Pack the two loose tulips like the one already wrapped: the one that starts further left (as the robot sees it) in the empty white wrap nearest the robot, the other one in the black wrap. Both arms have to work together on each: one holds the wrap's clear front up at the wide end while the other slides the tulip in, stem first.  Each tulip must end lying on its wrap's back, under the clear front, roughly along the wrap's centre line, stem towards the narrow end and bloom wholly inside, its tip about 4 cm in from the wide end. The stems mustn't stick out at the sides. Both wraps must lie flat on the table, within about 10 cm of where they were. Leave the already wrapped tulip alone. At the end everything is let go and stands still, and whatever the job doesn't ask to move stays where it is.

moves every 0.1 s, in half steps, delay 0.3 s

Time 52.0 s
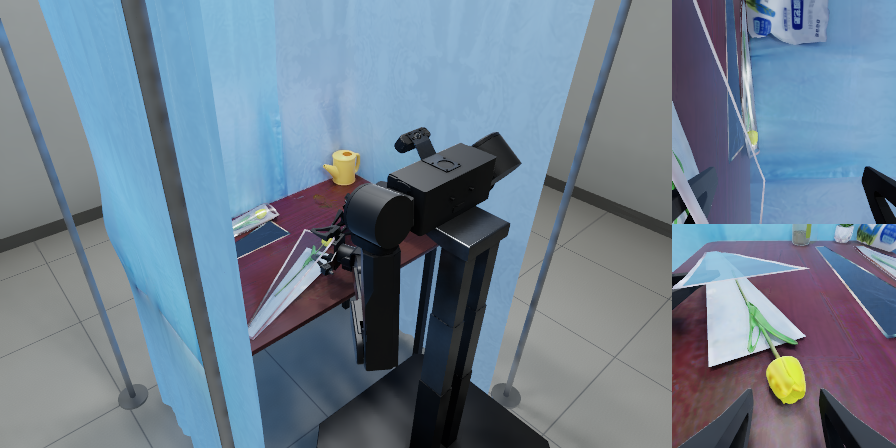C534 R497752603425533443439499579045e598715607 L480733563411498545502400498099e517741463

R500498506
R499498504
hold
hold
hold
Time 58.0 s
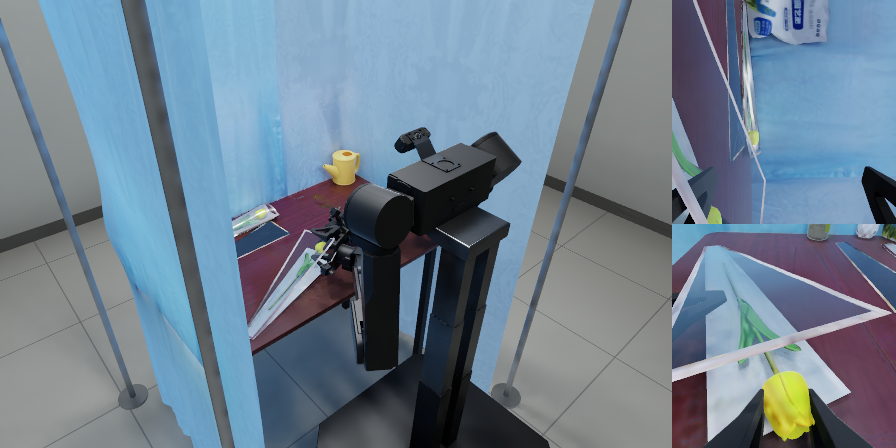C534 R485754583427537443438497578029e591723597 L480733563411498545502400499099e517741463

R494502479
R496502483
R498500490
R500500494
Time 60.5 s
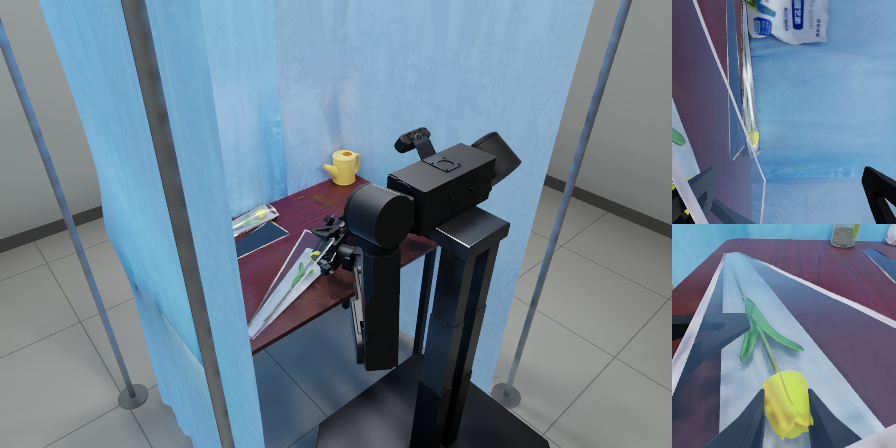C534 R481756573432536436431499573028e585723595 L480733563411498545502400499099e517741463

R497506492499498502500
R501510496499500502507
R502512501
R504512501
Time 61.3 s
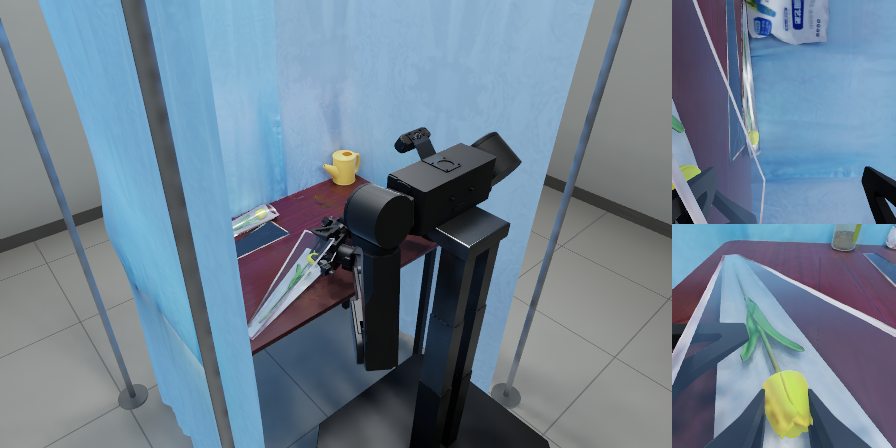C534 R479756571431535436432498573032e583724594 L480733563411498545502400499099e517741463

R503506503
R503504503
R503504503
hold
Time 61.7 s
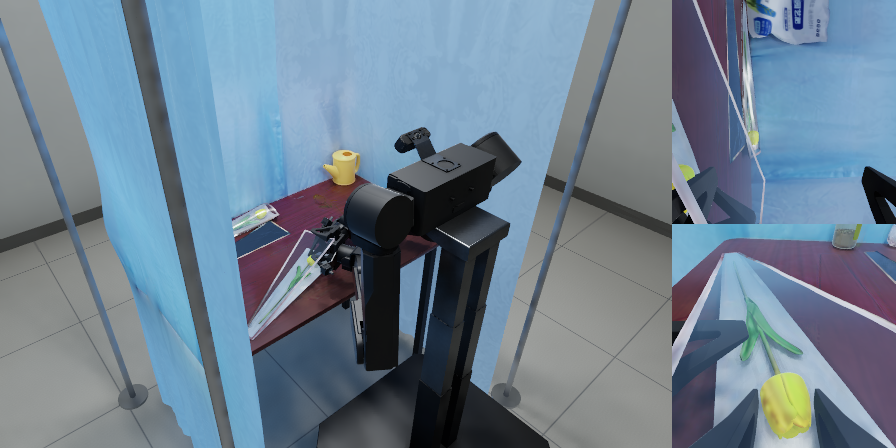C534 R479756571431535436431498573038e584724594 L480733563411498545502400499099e517741463

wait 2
R517500517500500500509
R532498533500500500509
R545498549501502498514
R549494563501502498509
R541482569500502500505
R529472577
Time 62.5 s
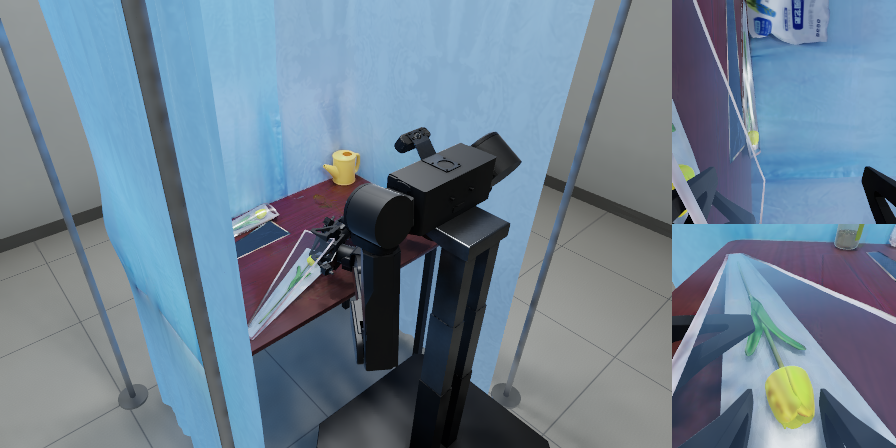C534 R482757573432535435431498572048e585723595 L480733563411498545502400499099e517741463

R515468571505504504500
R499468578494516498495 L504506501
R494474574482524490495 L509512502500498500500
R487480583479530485494e498484517 L511520499
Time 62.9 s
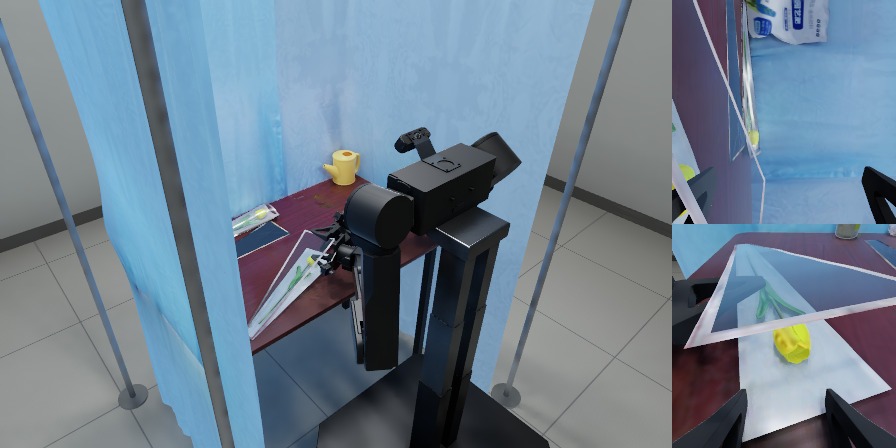C534 R491756582433536434430500571054e591721599 L480733563411498545502400499099e517741463

R479476582478530486494e492478522 L517528499
R481480584482526484494 L521534497
R484482586479528485494 L524538494
R479484580479528485494 L528538489
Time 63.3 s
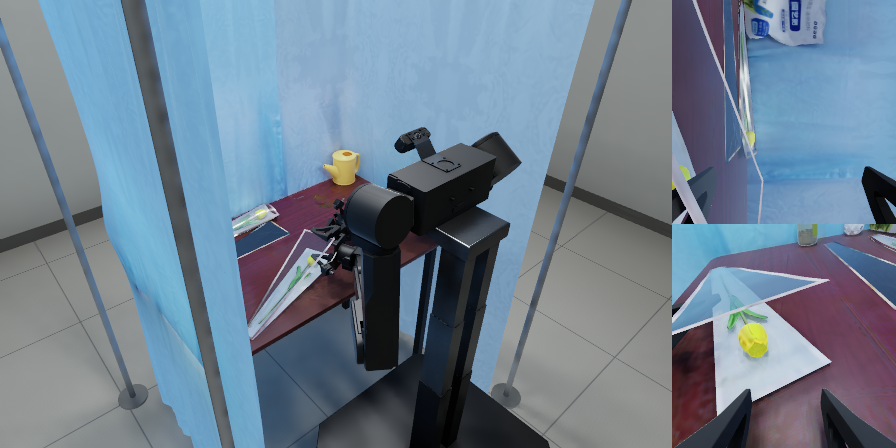C534 R488752595426532441444518581044e591719602 L481733563411496545503400496099e518741463

R470478575479528485494 L529538488494500498500
R464474561479528487494 L529534488
R457474547478528489494 L530534489
R454474529477524490494 L533526489
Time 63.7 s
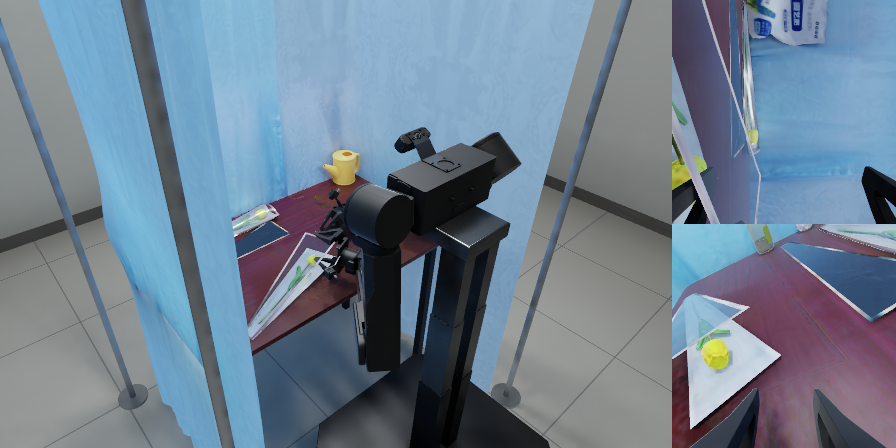C534 R486751609420534451464539585035e589717604 L484736561410496544503400496099e519741462

R455476522477524490494 L536520486
R455474522477526490494 L536496486
R453472518477526493494 L533472486
R450474510475524492494 L525442490
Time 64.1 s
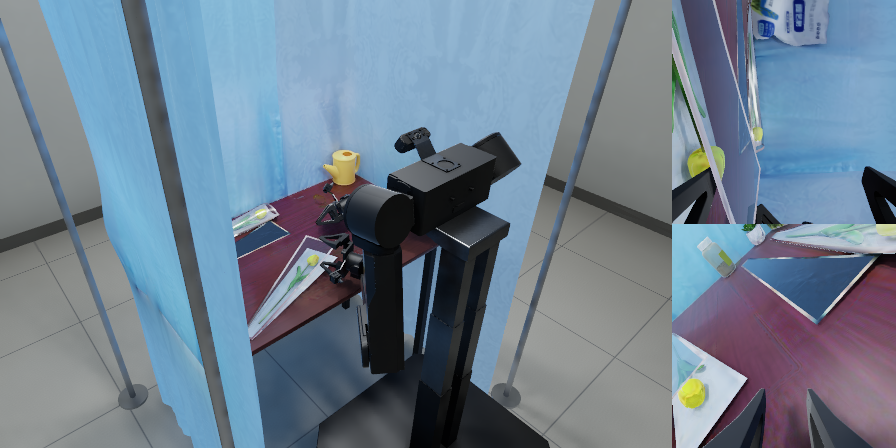C534 R479751617416538462488556582025e586717603 L488739559410496544503400498099e522741460

R451478505475522492500 L518428494
R449478507475524492500 L492440509504512498500
R447474510477526490500 L469456524504524498500
R448470508480522493500 L443474530502526501500
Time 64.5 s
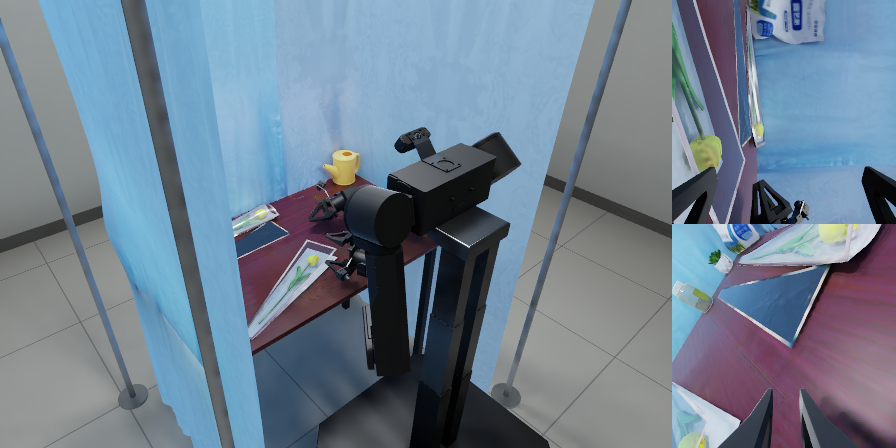C534 R473751621414541471508568573018e582719600 L492733558411498545503400501099e523740458

R450462510481518497500 L427482530502524504500
R456460515486516498500 L437492528502520504500e443494499
R457466516486516498500 L440496527500520503500e448492500
R457474513483518496500 L436506532497522500500
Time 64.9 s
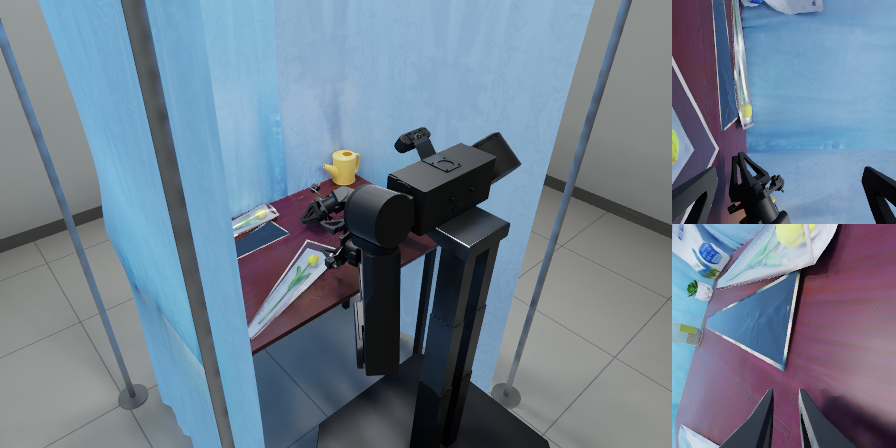C534 R465752622414547480529578556017e575720596 L485726565421499562500400498099e515740459

R460476510484516494500 L434502528498518506500
R469472508492508501500 L431514528496516505500
R481472507498502506500 L439524535494518500500
R492480509 L437524530493514502500
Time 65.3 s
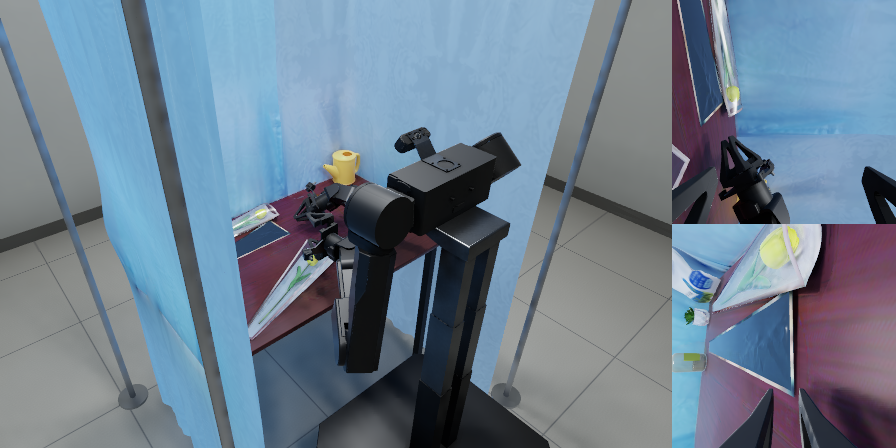C534 R459752624416551485541580543017e570718595 L474722572433496574501400495099e503738460

R493480508 L444526526495504503500
R492480506 L459532520e494502519
R492480506 L470538519494498498500e504504520
R492482506 L473532516495496496500
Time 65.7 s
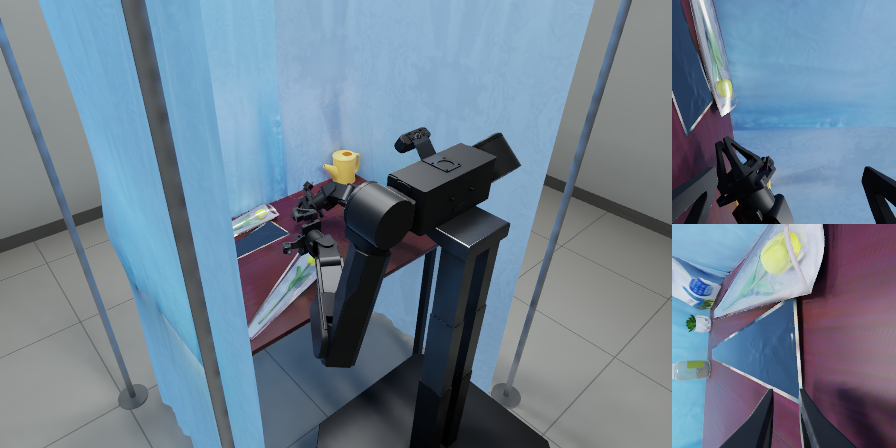C534 R458751624415551485541581542017e567717595 L465723578442496581501400495099e493735462

R493484505 L479522516
R496490502 L481520513
R497496497e502494510 L485522511
Re504494511 L487522510
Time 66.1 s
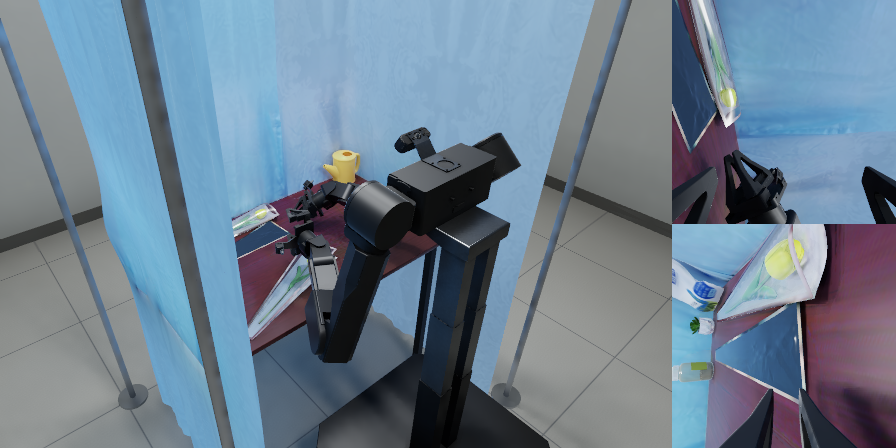C534 R458749625415550485540582541017e567717595 L460726582441496581502400497099e491735465

R504506501505498497500 L484522510
R505502510 L484520510
R505502510 L489518507
R506502508 L495516503
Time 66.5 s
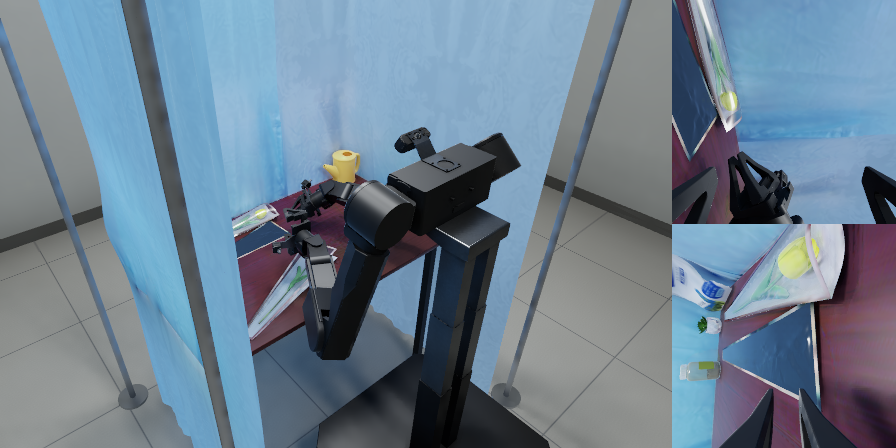C534 R456748623414548484538583541017e567716596 L458727584441496581502400497099e490735467

R506502508 L497516500
R502500504 L497514500
L497514500
L497514500
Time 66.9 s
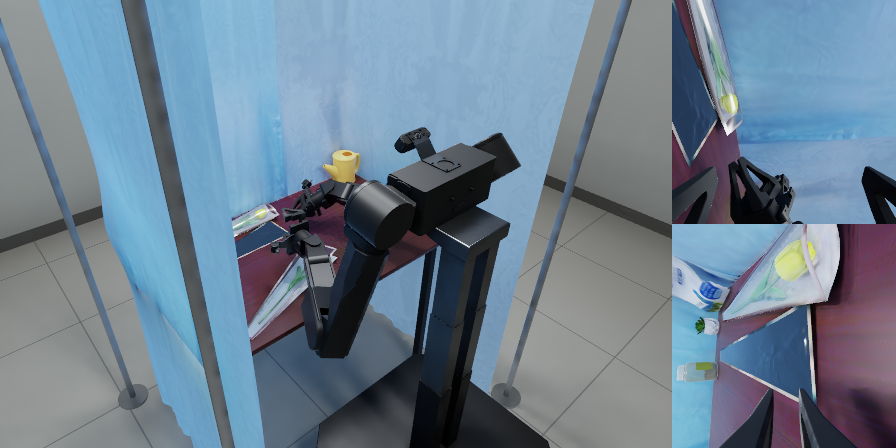C534 R457748625414549485539582541017e567716596 L457728585441496581502400497099e490735468

L497512500
L498506499
hold
hold
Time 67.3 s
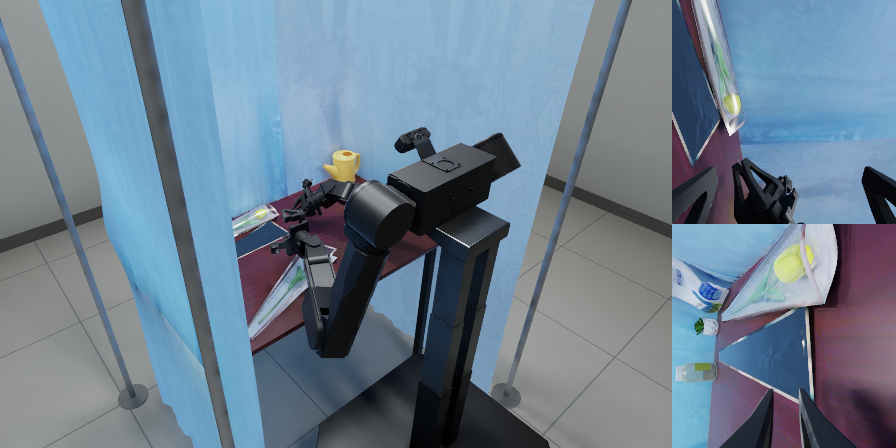C534 R457748625414549485539582542017e567716597 L456729585441498581502400498099e490735468

hold
R494520492
R486536488
R490538487
R487534478495496496500
R478524473
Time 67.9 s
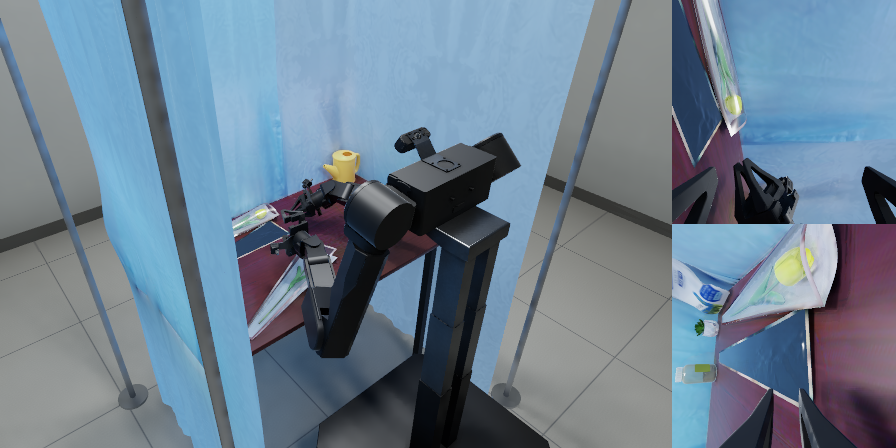C534 R456749626413548486539582542017e567716597 L456729585441498580501400498099e490735468

R478526476
R483524477
R488520480
R489514482
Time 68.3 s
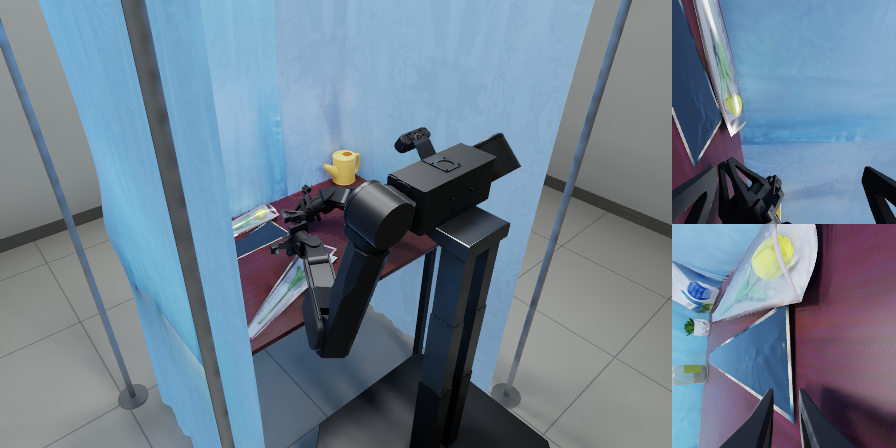C534 R455755625414549486539582542017e565714597 L456729585441498580501400498099e490735468

R487512481
R486508483
R487508481
R489508482
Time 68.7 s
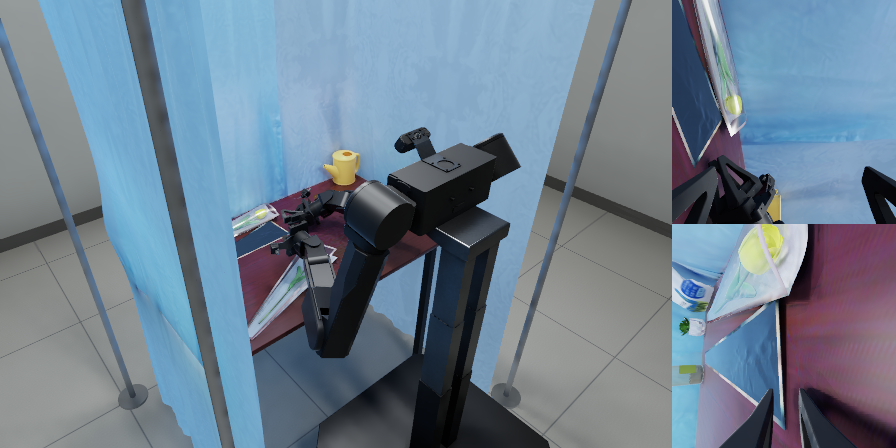C534 R455759624414549486540582541017e563713597 L456729585441498580501400498099e490735468

R489510482
R490514481e487490502
R491512479e489492501
R497514482501496496500
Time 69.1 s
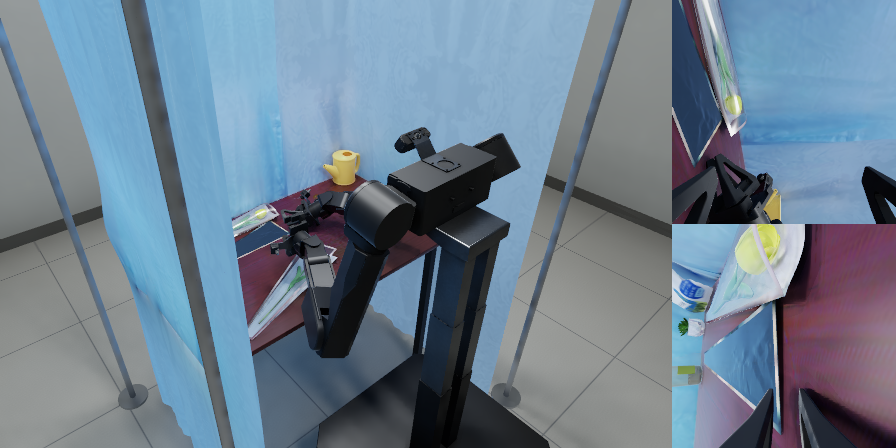C534 R454759624414548485539582542017e562712597 L456729585441498580501400498099e490735468

R501510490
R501510490
R501510490
R499510489
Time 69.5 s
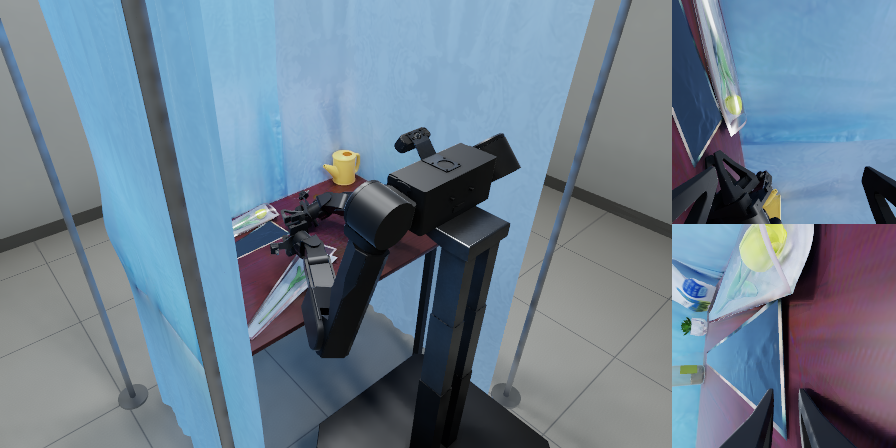C534 R453759623413548485538583542017e560711598 L456729585441498580501400498099e490735468

R501510490
R499510492
R499508492
R499508492
R499508492
R499508492
R499508492
R499508492
R499508492
R499508492
R499508492
R499500492
R499494492
R498492490
R498494490
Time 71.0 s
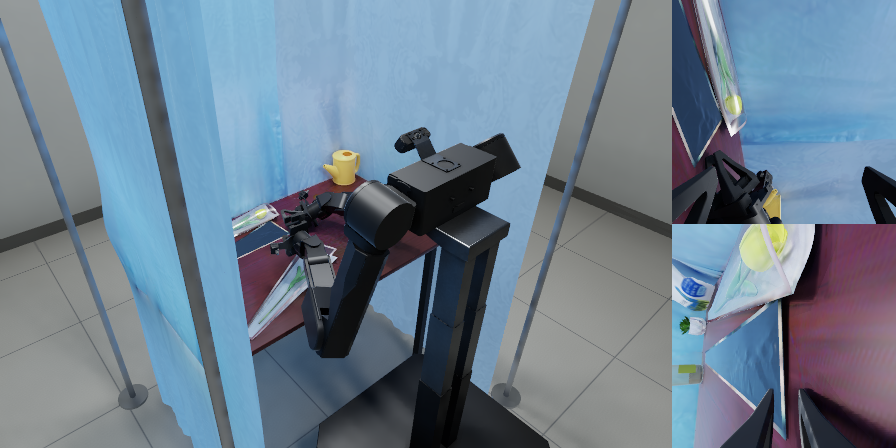C534 R453759623414548485539582542017e560711598 L456729585441498580501400498099e490735468

R497494492
R495494490
R495494490
R495494490
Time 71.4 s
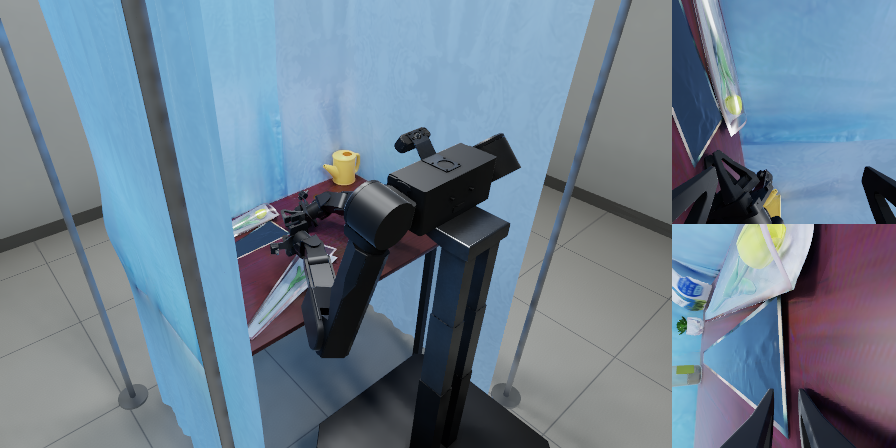C534 R453759623414550485540582542017e561711597 L456729585441498580501400498099e490735468

R495494490
R495494490
R495494490
R495494490
R495494493
R498496499
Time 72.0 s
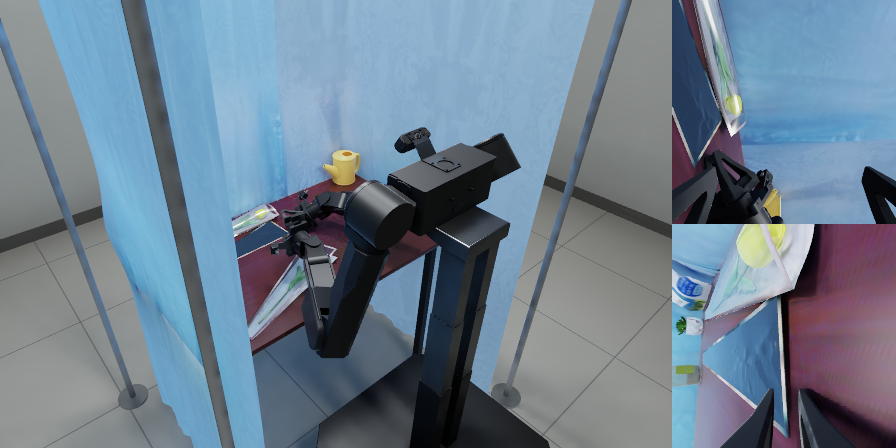C534 R453759622415550485540582542017e561712597 L456729585441498580501400498099e490735468

hold
hold
hold
hold
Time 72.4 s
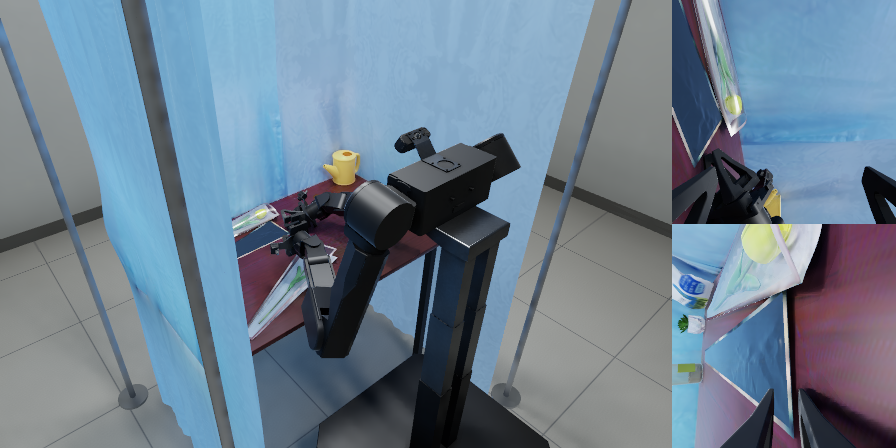C534 R452759621414549484539582542017e561712597 L456729585441498580501400498099e490735468

R500498500
R500494500
R499494502
R499496502
R499500502
R496500499
R495500496
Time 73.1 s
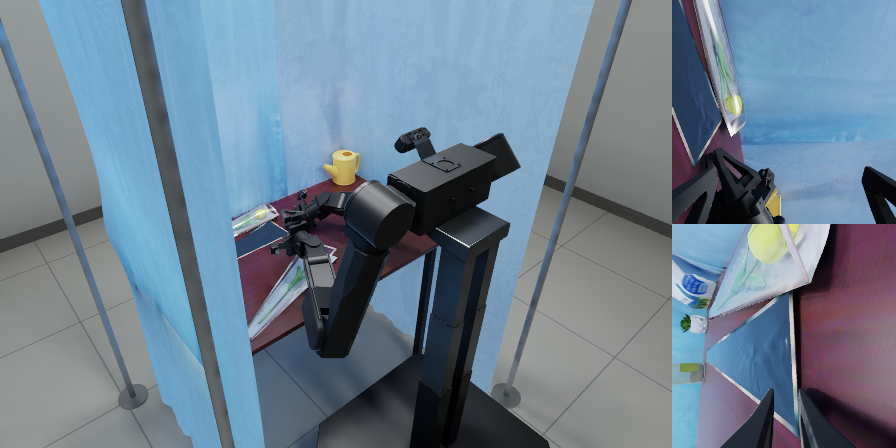C534 R452758621414549484539582542017e561712597 L456729585441498580501400498099e490735468

R492498493
R494498495
R494500495
R496500499
Re496492507
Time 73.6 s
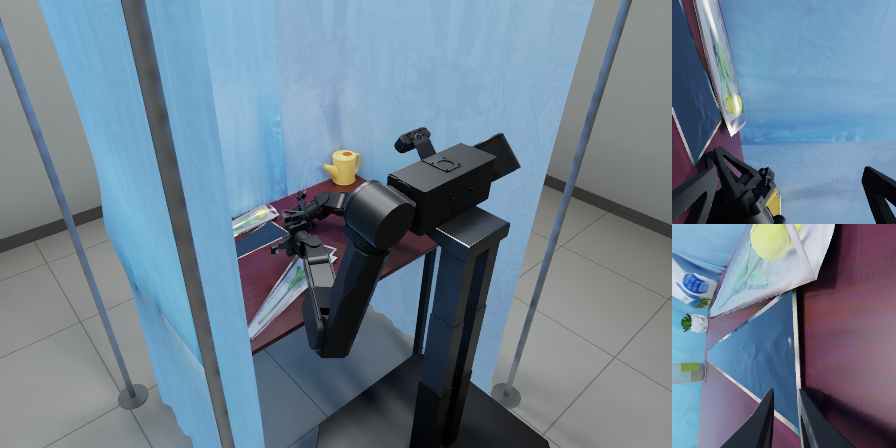C534 R451758620414548484539582542017e560712596 L456729585441498580501400498099e490735468

hold
R503502505
R504498514
R504498511
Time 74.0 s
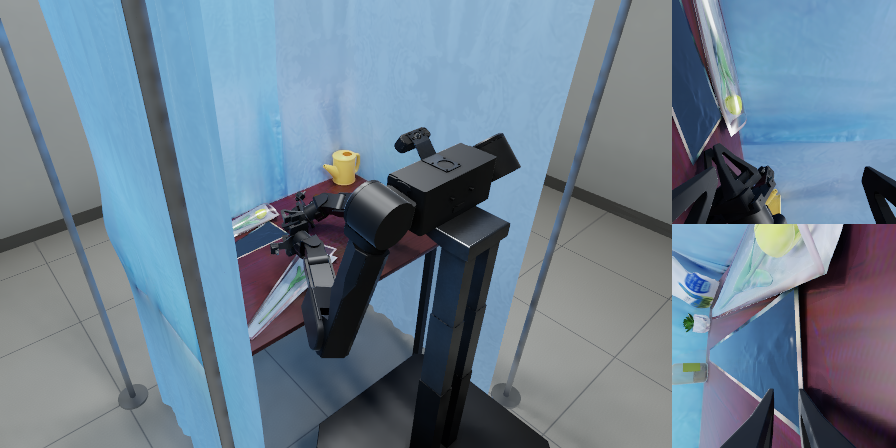C534 R450758618414548483538583541017e560712596 L456729585441498580501400498099e490735468

R501496508
R501496508
R501496508
R501496508
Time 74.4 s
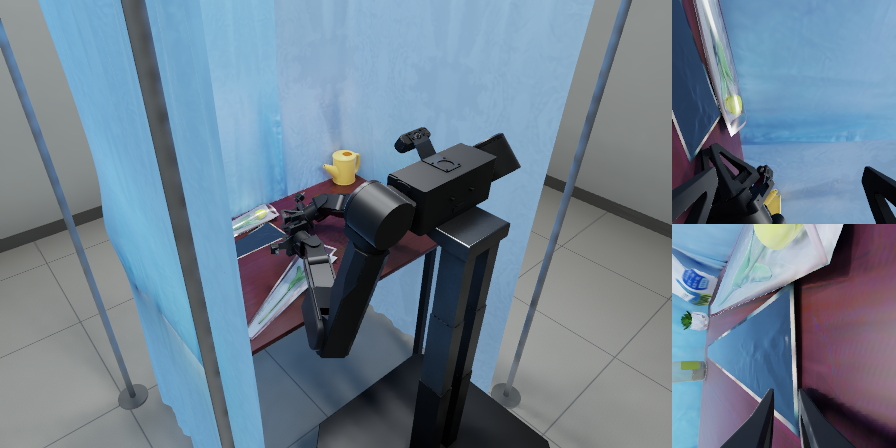C534 R450758618414548483538582542017e560712596 L456729585441498580501400498099e490735468

R503500505
R503502503
R503502503
hold
hold
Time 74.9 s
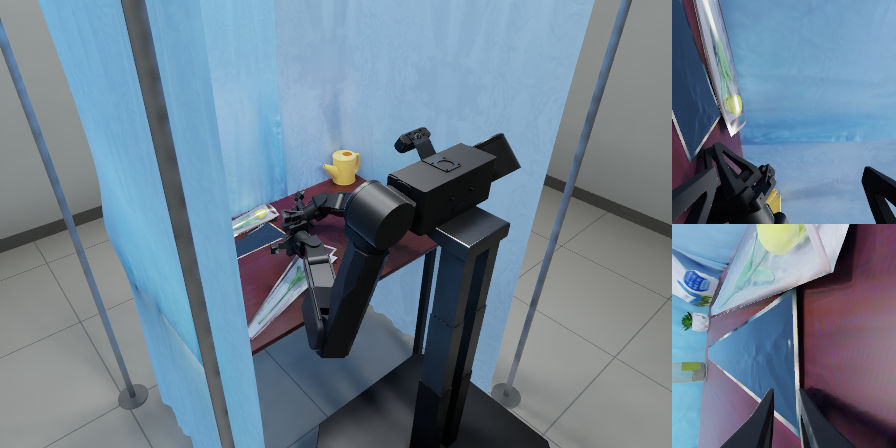C534 R450758618414549484538582542017e559711596 L456729585441498580501400498099e490735468

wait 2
R500502500
R500504500
R500504500
R498502499
R497500497
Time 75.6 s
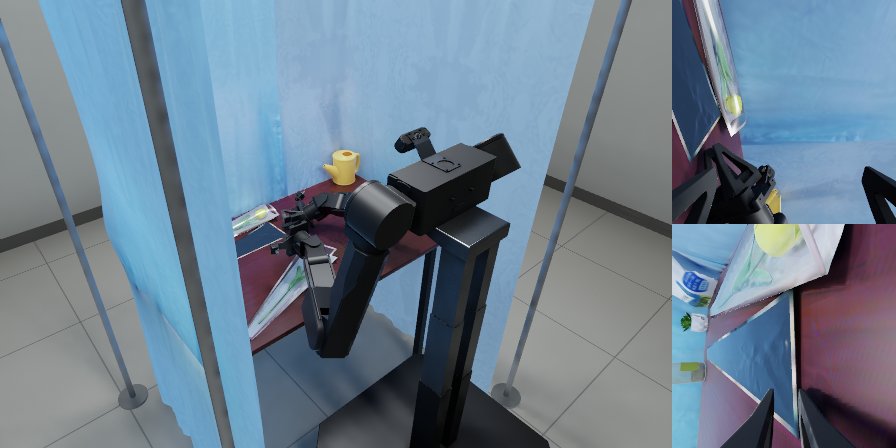C534 R450758619414549484539582542017e560711597 L456729585441498580501400498099e490735468

R495498496
R494498495
R492496493
R492496493
R492496493
R492496493
R495496493
R495496493
R495496493
R497498495
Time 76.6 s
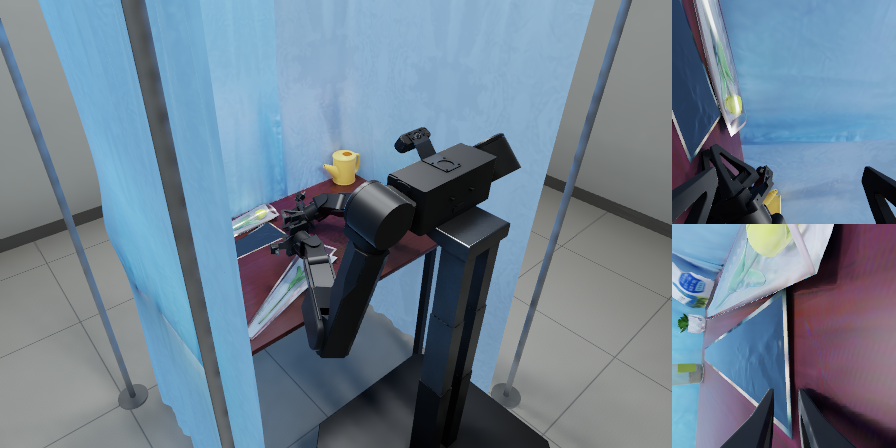C534 R450759619414549484540582542017e559711597 L456729585441498580501400498099e490735468

R497498497
R497498497
R497500497
R497498497
R497498497
R497498497
R497498497
R497498497
R497498497
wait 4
R500498500
hold
hold
R500498500500500500495
R500500500500500500495
R500498500500500500495
R500500500500500500495
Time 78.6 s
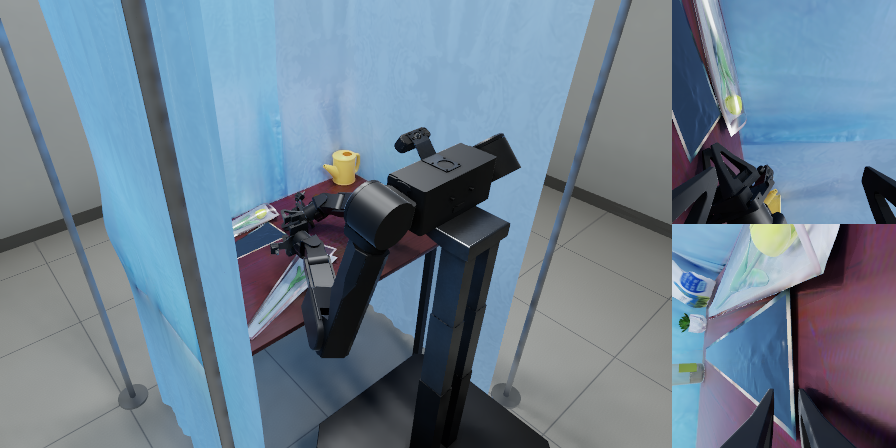C534 R450759619414549484539582542016e559711596 L456729585441498580501400498099e490735468

R500500500500500500495
R501502498500500500495
hold
hold
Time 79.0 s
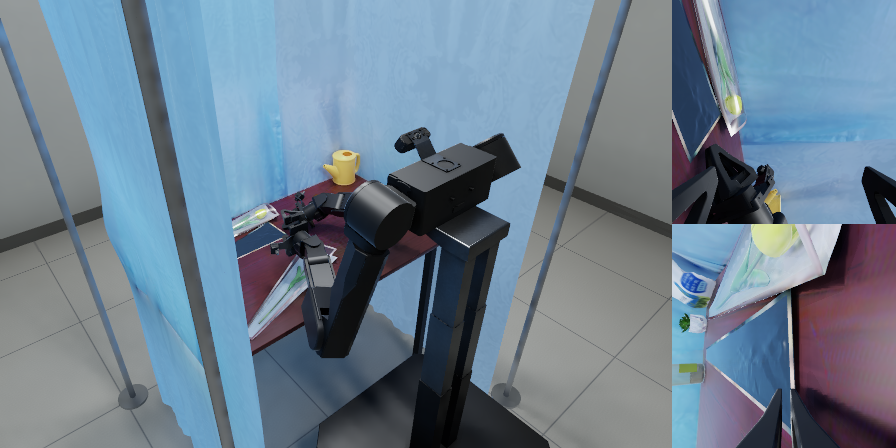C534 R450758619414549484539582542001e559711596 L456729585441498580501400498099e490735468

hold
R503504500500500500507
hold
R503504500
hold
R484496489510508495490
R464492477518516492500
R451488453517508496500
R447494444513500498500
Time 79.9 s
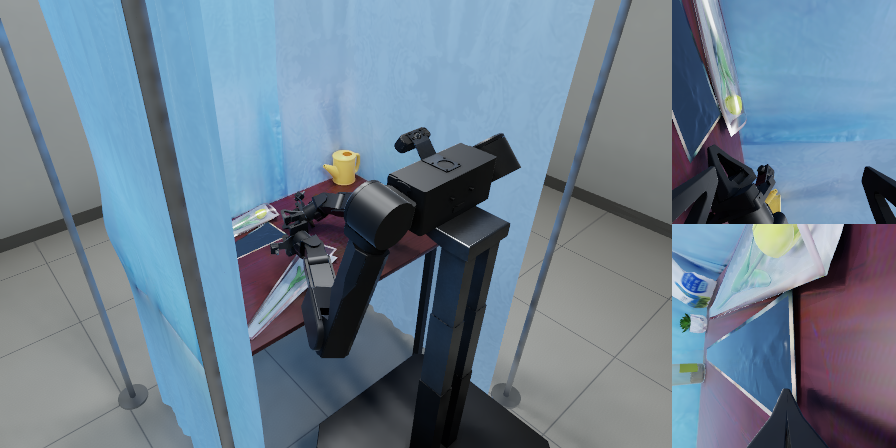C534 R450758620415550487541581542000e559711596 L456729585441498580501400498099e490735468

R465510467508500497500
R478518489507502492500
R489516504505502494500
R492506503
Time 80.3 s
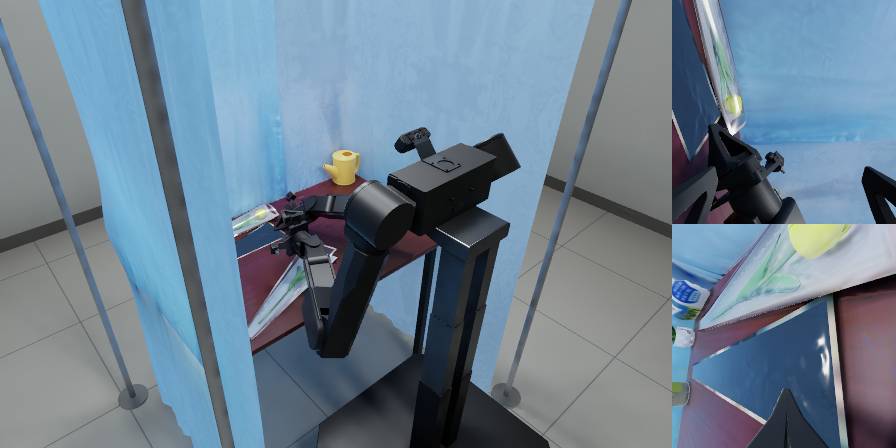C534 R441757613415553498546575548000e554711592 L456729585441498580501400498099e490735468

R497510503
R500514503
R503506500500502497500e499492510
R510502498e511500512
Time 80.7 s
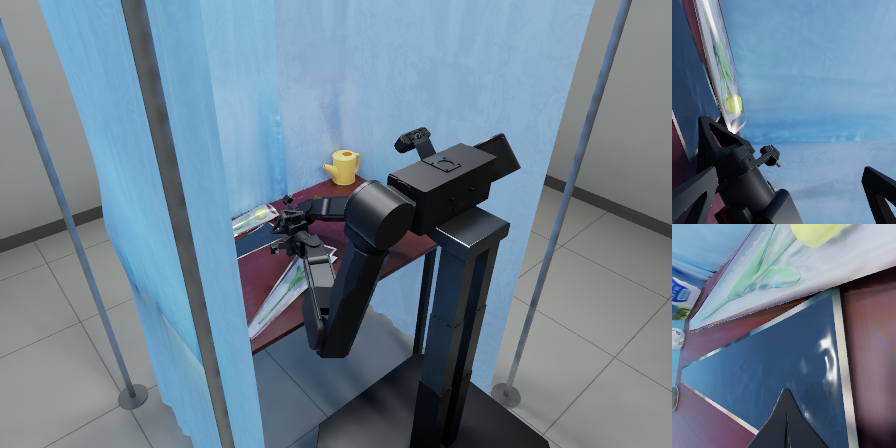C534 R440760613417555500548573549000e550709591 L456729585441498580501400498099e490735468

R530504499501498496500
R549508513498504496500
R569518515495506493500
R570514502494504495500
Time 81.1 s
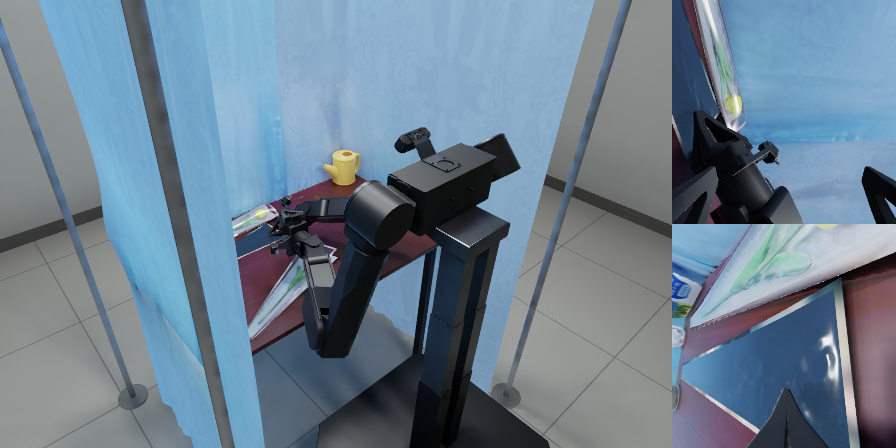C534 R439758610417556500548573549000e552710591 L456729585441498580501400498099e490735468

R562502501494506498500
R566504503494506498500
R557504504494504498500
R552506507497504497500
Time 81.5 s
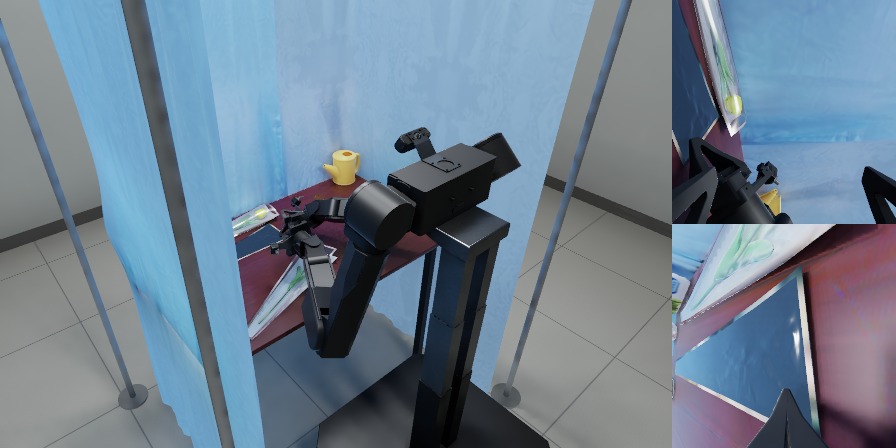C534 R450761610420560501554572544000e562716592 L456729585441498580501400498099e490735468

R533506510
R521506510
R514498512
R514490512
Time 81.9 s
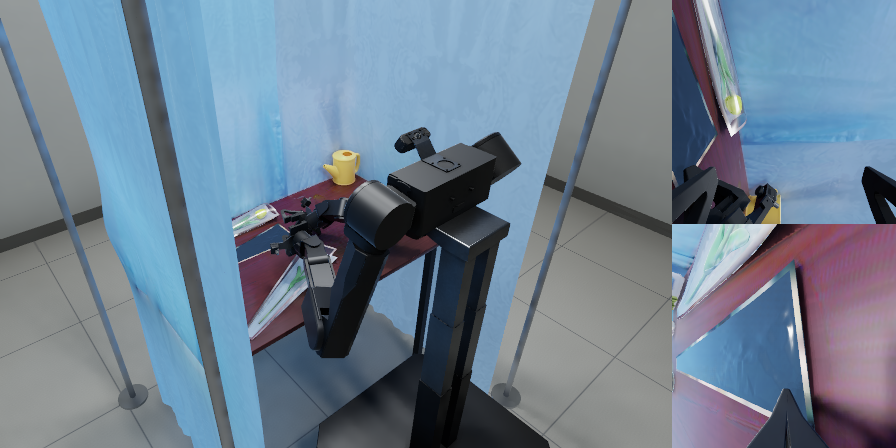C534 R458760609420560500555572542000e569720592 L456729585441498580501400498099e490735468

R517478517497502500500
R522470524495502503500
R535462546491500508514
R549460560489498509508
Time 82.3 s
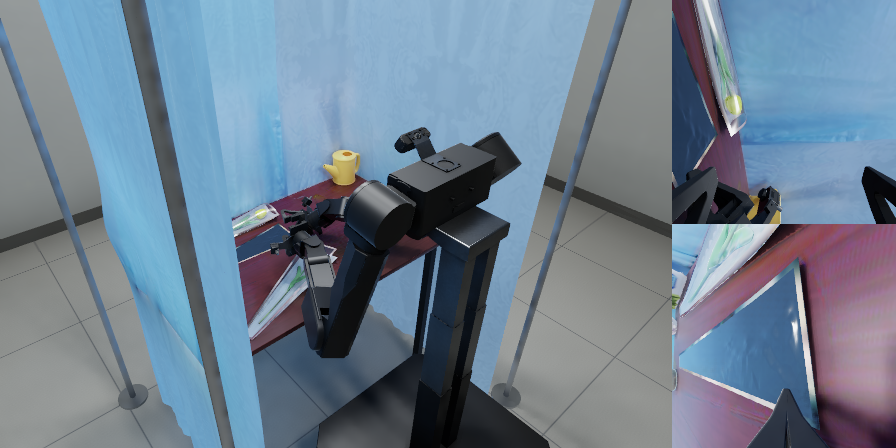C534 R458758608421561500555572542000e571721592 L456729585441498580501400498099e490735468

R551474570493502508515
R541486556495502506507
R527492536495500503505
R524496531
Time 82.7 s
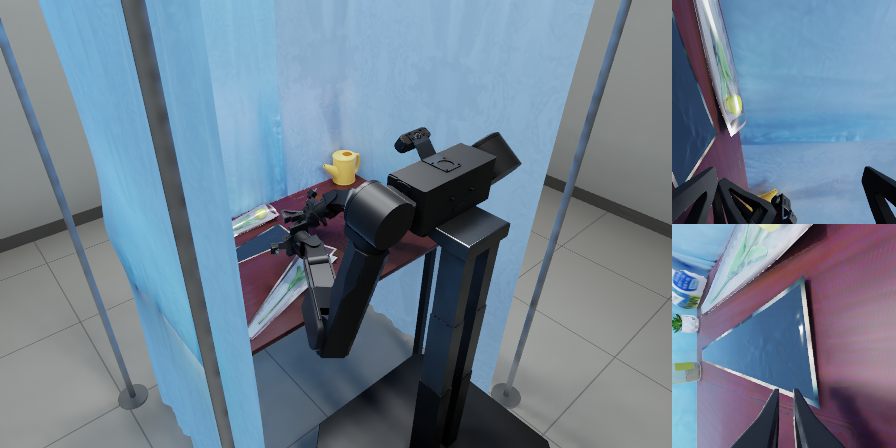C534 R464751616417556494550578538011e576720596 L456729585441498580501400498099e490735468

R524498534497502500500
R524498534
R522498532497504500500
R519496530496502502500
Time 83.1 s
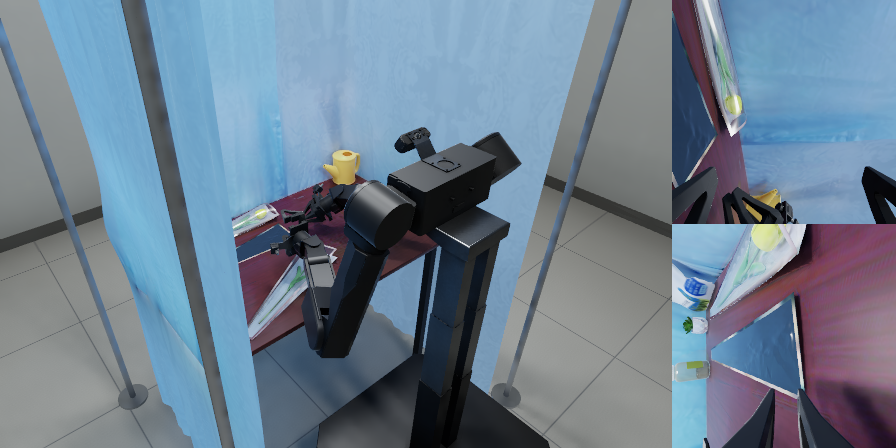C534 R467749618416554490547580536015e580720598 L456729585441498580501400498099e490735468

R521496531
R521502531
R516502527
R512502523
